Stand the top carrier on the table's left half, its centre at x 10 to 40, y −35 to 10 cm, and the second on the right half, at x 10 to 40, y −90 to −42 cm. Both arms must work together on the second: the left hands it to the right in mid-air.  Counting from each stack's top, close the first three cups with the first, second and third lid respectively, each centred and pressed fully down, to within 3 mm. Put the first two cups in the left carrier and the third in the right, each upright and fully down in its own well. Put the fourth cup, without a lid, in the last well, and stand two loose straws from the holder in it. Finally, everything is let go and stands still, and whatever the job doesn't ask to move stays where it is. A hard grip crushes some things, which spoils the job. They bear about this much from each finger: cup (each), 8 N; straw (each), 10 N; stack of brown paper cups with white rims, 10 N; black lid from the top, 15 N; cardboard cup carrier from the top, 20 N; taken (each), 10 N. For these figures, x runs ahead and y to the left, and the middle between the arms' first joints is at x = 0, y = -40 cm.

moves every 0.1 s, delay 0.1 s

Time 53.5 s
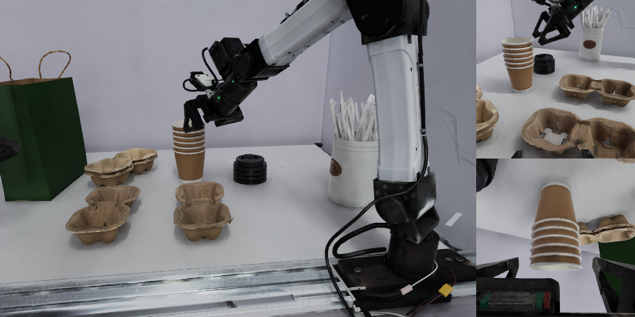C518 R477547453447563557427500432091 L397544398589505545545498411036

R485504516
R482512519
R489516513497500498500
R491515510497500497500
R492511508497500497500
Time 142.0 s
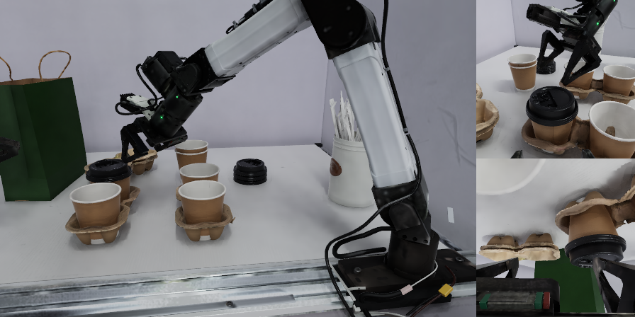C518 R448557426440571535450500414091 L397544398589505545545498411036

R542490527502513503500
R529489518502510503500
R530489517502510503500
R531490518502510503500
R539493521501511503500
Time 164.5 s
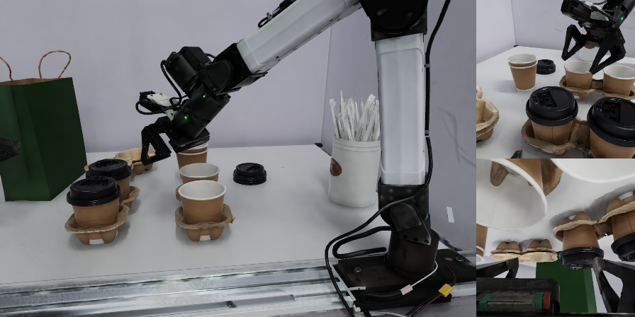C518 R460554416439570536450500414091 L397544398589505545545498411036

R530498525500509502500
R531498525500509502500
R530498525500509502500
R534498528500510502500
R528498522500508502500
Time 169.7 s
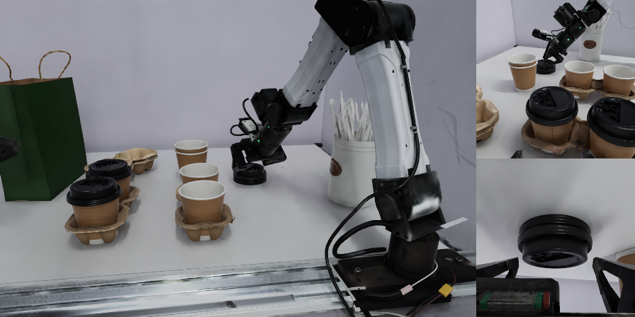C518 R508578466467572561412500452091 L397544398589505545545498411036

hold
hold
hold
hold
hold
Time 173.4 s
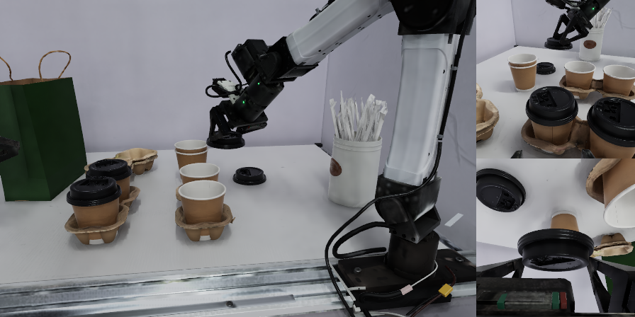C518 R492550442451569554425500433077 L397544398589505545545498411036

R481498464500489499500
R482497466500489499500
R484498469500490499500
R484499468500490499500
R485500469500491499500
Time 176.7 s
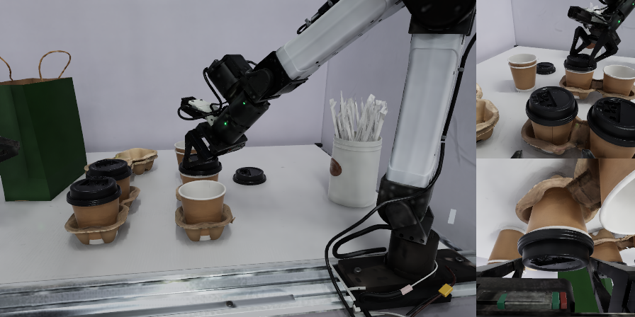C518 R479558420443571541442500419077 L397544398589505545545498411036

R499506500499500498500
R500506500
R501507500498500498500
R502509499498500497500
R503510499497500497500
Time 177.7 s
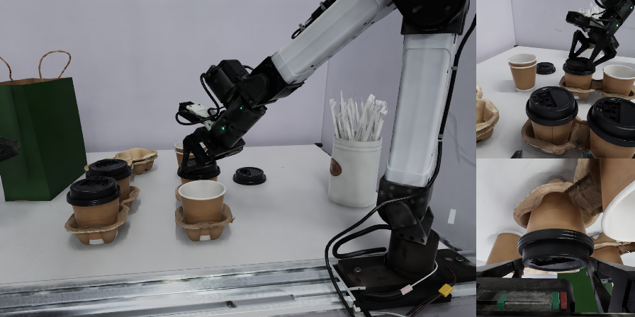C518 R478560420443571541442500418077 L397544398589505545545498411036

R504506498498500497500
R504506498498500497500
R504506498498500497500
R504506498498500497500
R504506498498500497500
R504505498498500498500
R504505498
R504505499
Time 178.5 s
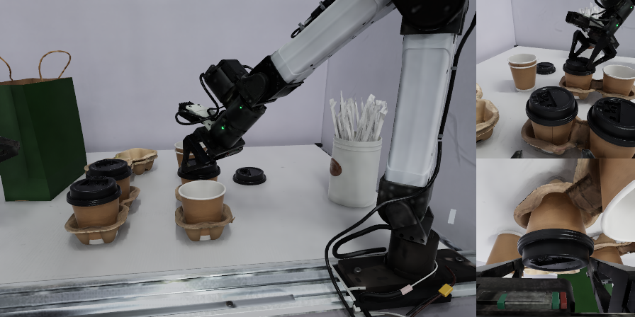C518 R478560420443572540442500418077 L397544398589505545545498411036

R503505498
R503505498
R503505498
R503505498
R503505498
R502504497
R502504498
R501503498
R502503499
R502503499
R502503499
R501503499
R501503499
R501503499
R502503499
R501503499
R502503499
R501500499500500500514
R501497499500500500508
R500490500502500502500
R499481501504500504500
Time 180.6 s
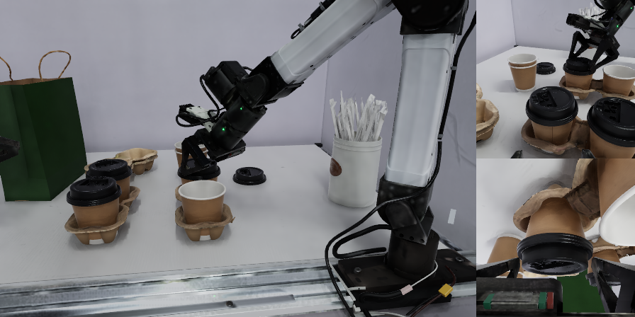C518 R479561420444573539443500418088 L397544398589505545545498411036

R499476502504500505500
R499472502505500506500
R498470503506500507500
R496470503506500508500
R494467505507500509500
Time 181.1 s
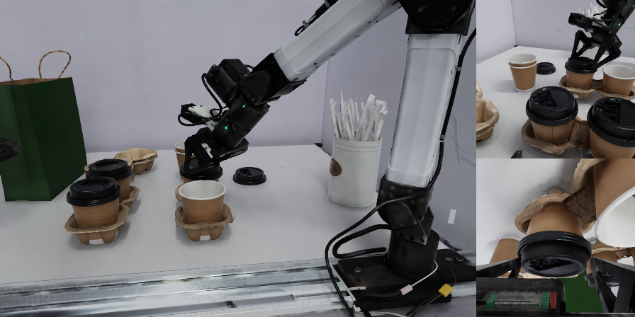C518 R481561418445574538443500418086 L397544398589505545545498411036

R492464507508500510500
R491462507508500511500
R490459508509500512500
R488459509509500513500
R487459510509500513500
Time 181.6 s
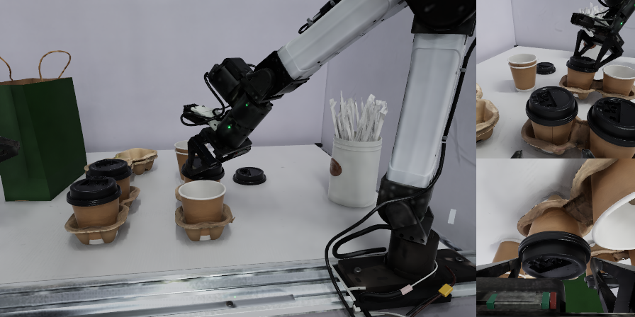C518 R483561417447576537443500418086 L397544398589505545545498411036

R484456512510500514500
R482454513511500515500
R481453513511500515500
R481453514512500516500
R481455514511500515500
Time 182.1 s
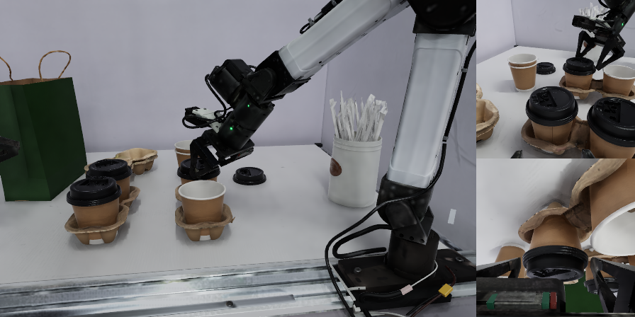C518 R484561416447577537443500418086 L397544398589505545545498411036

R482462513510500514500
R484472511508500510500
R487481509506500508500
R491487507504500505500
R495493505502500503500
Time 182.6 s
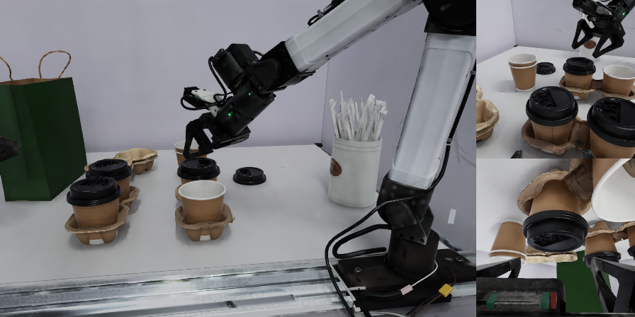C518 R480552419439567542443500418086 L397544398589505545545498411036

R497498502
hold
R500504499
R501504499
R501504499
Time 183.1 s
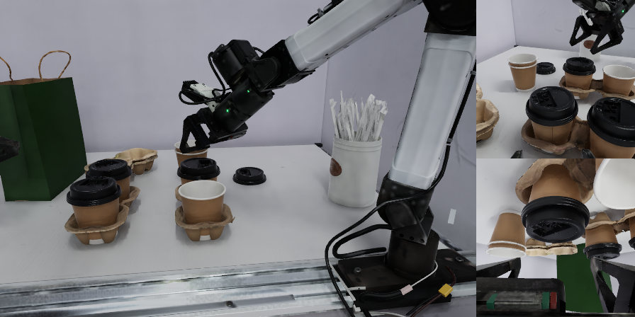C518 R479550420438565544443500418086 L397544398589505545545498411036

R501504499
R501504499
R501504499
R501504499
R501504499
R501503499
R501503499
R501502500
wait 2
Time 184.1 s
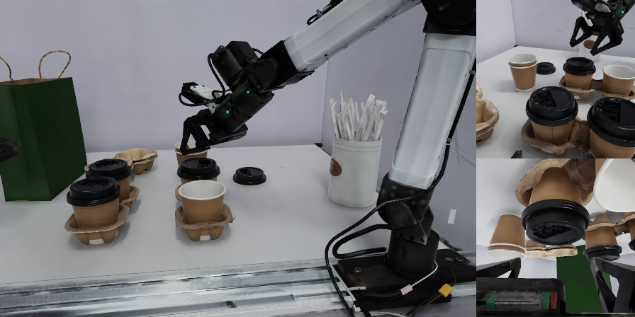C518 R479550420438566543443500418086 L397544398589505545545498411036

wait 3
R507498500502504500500
R514496501504508499500
R526493502507515498490
R538490503510521498490
R545490501511525498488
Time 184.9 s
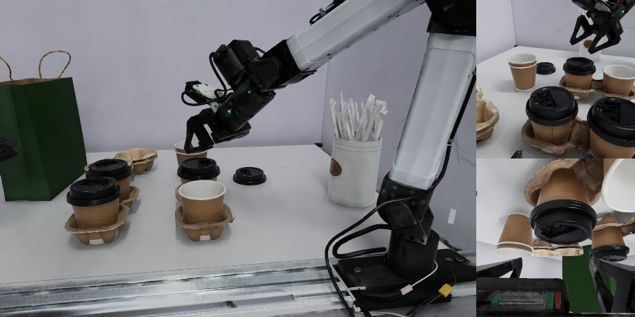C518 R482549421442565549438504422079 L397544398589505545545498411036

R548491502511528497494
R549493504511529497490
R551495505511530496493
R553496504512531496490
R555495504512531496494
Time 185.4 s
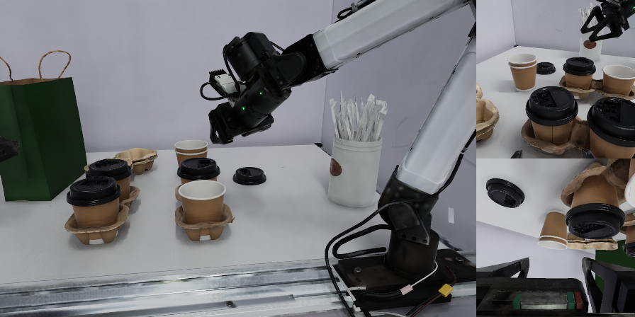C518 R495544421460557571420515443064 L397544398589505545545498411036

R556494504513531496490
R557493504513532496494
R557493503513531496490
R556493502513531496494
R558493501513531496490
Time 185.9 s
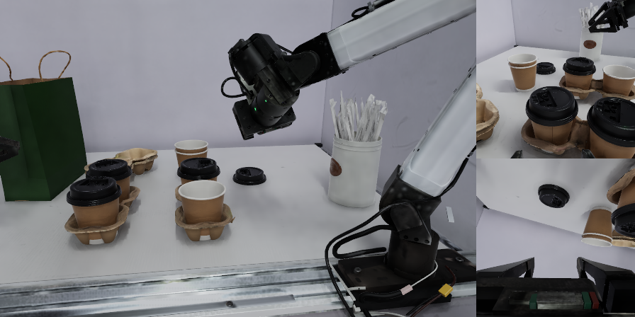C518 R510540423487547587407524473050 L397544398589505545545498411036

R558492500514531495493
R558492499514531495490
R557490498515530495494
R557488498515530494482
R556486499516530494485
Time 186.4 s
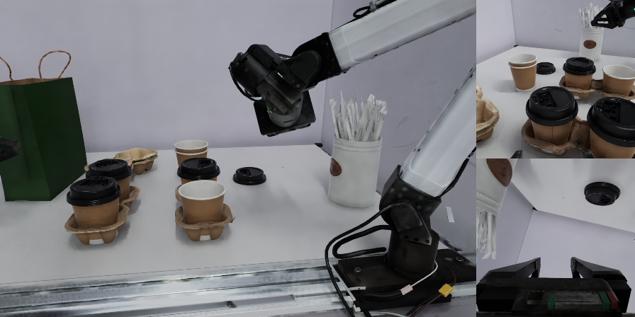C518 R526537423517536592404528506034 L397544398589505545545498411036

R555484501516530494490
R553483501516527494500
R544484500514522494500
R534486503512515495500
R525487507510510495500
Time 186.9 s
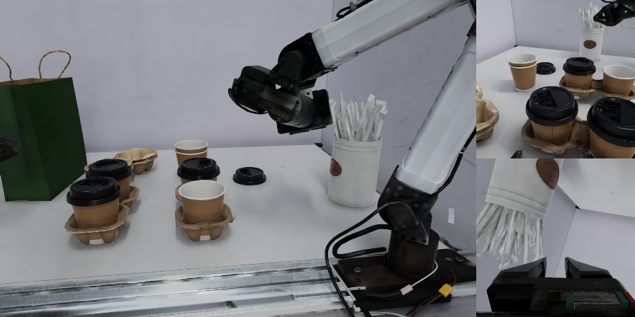C518 R541535425545525585412529538022 L397544398589505545545498411036

R521489509509507496500
R518492508508505495500
R514493507506504495500
R511494506505504494500
R511495506504504495500
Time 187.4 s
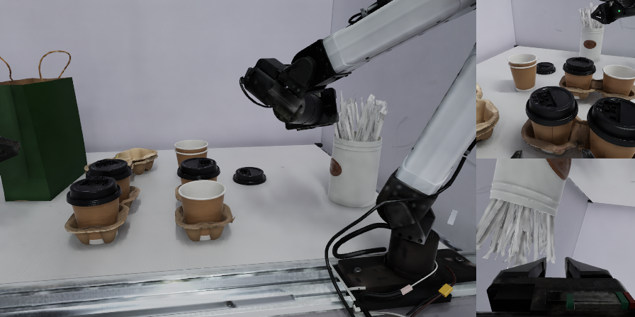C518 R546534429551520584415526545022 L397544398589505545545498411036

R512497504504504495500
R513498503503504495500
R511497500503504496500
R508498498503503496500
R507499496502503496500
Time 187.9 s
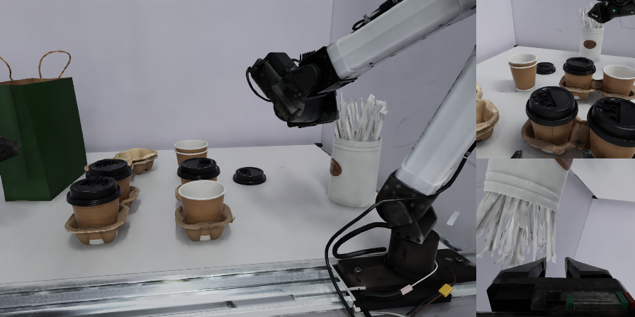C518 R548532432553518583416526548022 L397544398589505545545498411036

R508501495502503496500
R509501494501503496500
R509501494501503497500
R508501495501503497500
R506499496501502498500
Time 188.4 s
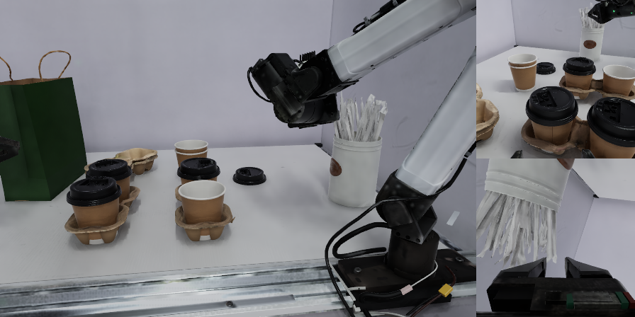C518 R549533432553516583417527548022 L397544398589505545545498411036

R504500497
R502500499
hold
hold
hold
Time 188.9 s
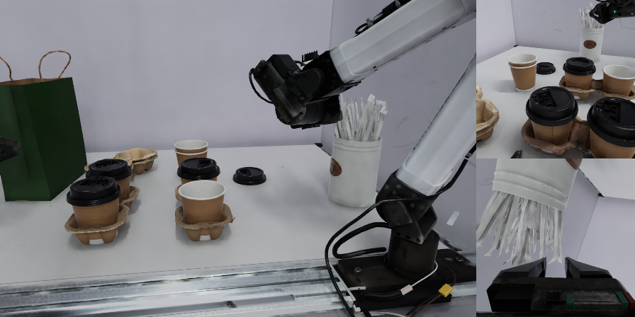C518 R550532431555514582418528550022 L397544398589505545545498411036

R501502505
R503502509
R502502508
R500501510
R497501510500497502500
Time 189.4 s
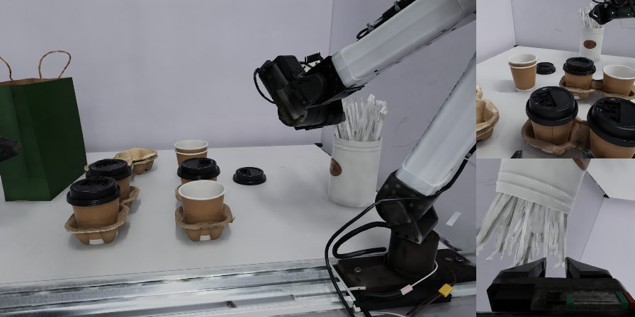C518 R553533432558513580420529553022 L397544398589505545545498411036

R498503510500497502500
R498503511499496502500
R498503511499496503500
R496503510499495503500
R495503509499495503500
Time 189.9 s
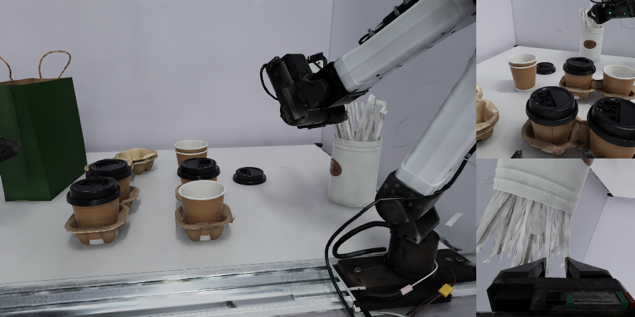C518 R555532434559512580421529554022 L397544398589505545545498411036

R495504508499495502500
R494503507499495502500
R494503506499495502500
R492503505499495502500
R493503505499495502500
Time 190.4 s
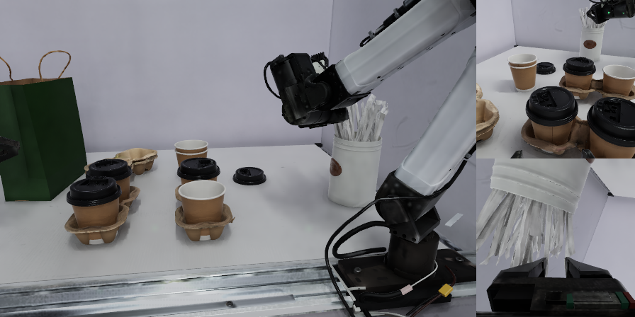C518 R555532435559512580421529554022 L397544398589505545545498411036

R493504505499495503500
R493504505499495503500
R494503504499496502500
R496502503499497502500
R498501502
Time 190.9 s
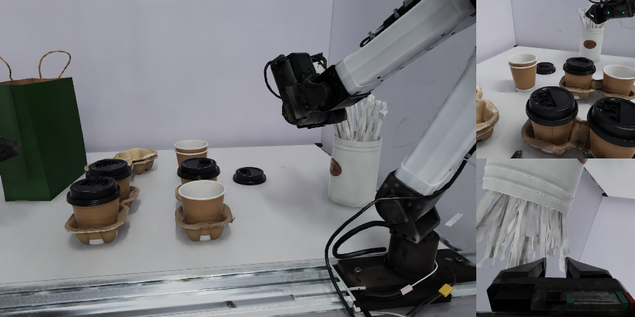C518 R554533436556514582419528551022 L397544398589505545545498411036

hold
hold
hold
hold
R500499499500501499484
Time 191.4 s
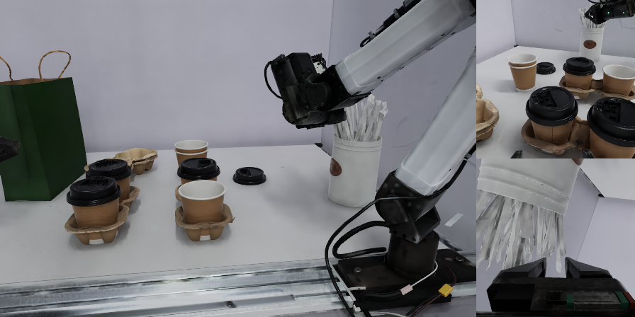C518 R553534437554515583418528549022 L397544398589505545545498411036

R500499499500501500484
R500499499500501500491
R501498500
R501497500
R500496501
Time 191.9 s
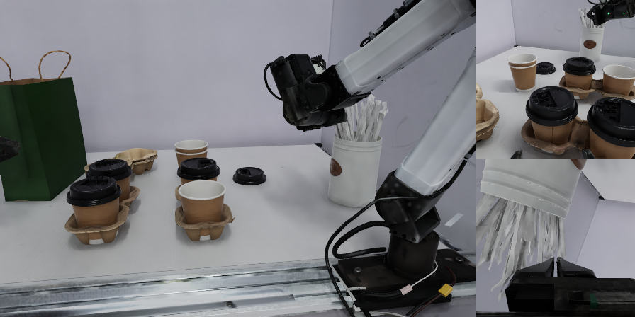C518 R554534436555516582418529549003 L397544398589505545545498411036

R500496500
R500497500
hold
hold
hold
hold
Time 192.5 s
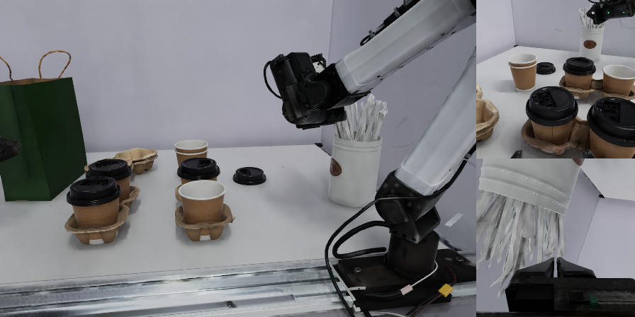C518 R554534437555515582418528550003 L397544398589505545545498411036

hold
hold
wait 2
L500493500
L500486500
L509482505
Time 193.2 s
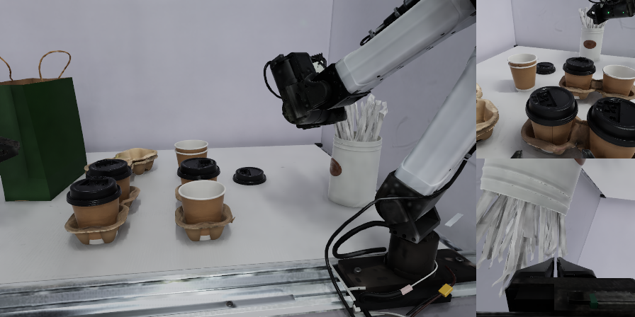C518 R554533436555515582418528550003 L397543398589505545545498411036

L517480512500501500500
L527487521499502500500
L534494526497501499500
L529499527497499499500
L530498529498498499500
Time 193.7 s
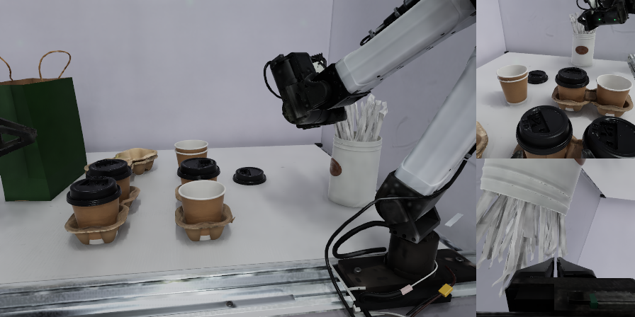C518 R554533436555515582418528550003 L406539401592505539539499408036

L530492531502498500500
L535489533504499500500
L529490527504498499500
L528492527503498499500
L530492528503498499500
